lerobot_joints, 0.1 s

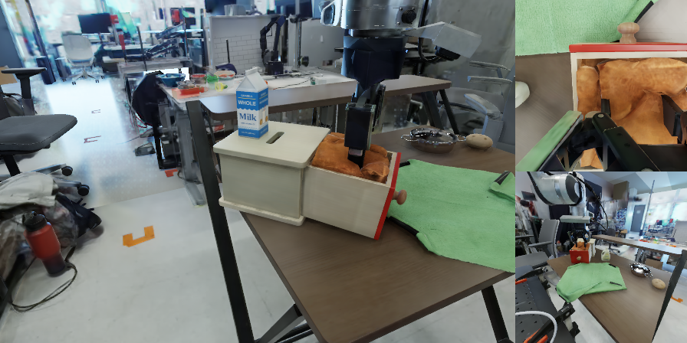R joints -5 34 22 -113 -22 144 -12, 584 179 100, 0 0 -100, -69 72 0, 51. Camera 261 454 284, 84 -30 -46, -35 -94 -2
{"j1.pos": -4.6, "j2.pos": 33.9, "j3.pos": 21.8, "j4.pos": -113.0, "j5.pos": -21.7, "j6.pos": 143.8, "j7.pos": -12.3, "grip.pos": 57}

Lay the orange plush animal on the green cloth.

{"j1.pos": -4.6, "j2.pos": 34.0, "j3.pos": 21.8, "j4.pos": -112.9, "j5.pos": -21.6, "j6.pos": 143.8, "j7.pos": -12.3, "grip.pos": 12}
